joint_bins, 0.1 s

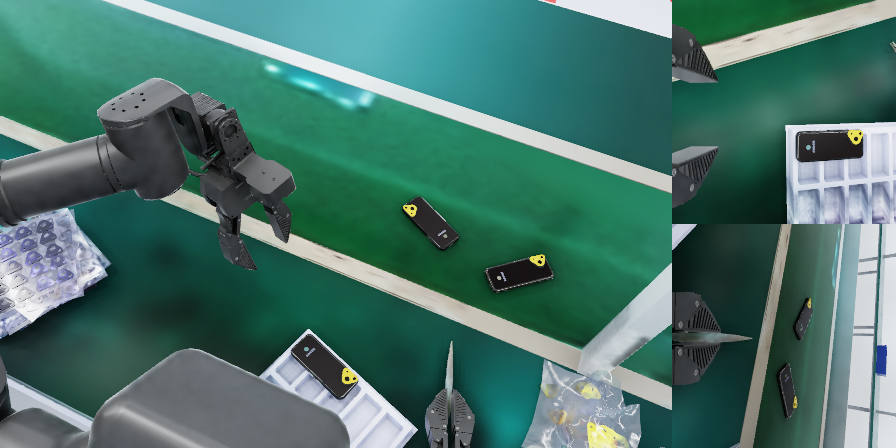R joints 11 -69 57 -135 -37 -10 -50, 328 -161 39, 87 25 -42, 28 -96 1, 9. L joints -66 59 -67 -111 5 30 -85, 410 186 113, -10 -29 -95, -94 33 0, 61. Camera 39 -107 972, 46 21 -86, 42 -91 0

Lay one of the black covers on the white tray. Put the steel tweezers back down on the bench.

128 130 128 132 129 127 130 0 128 128 128 128 128 128 128 148
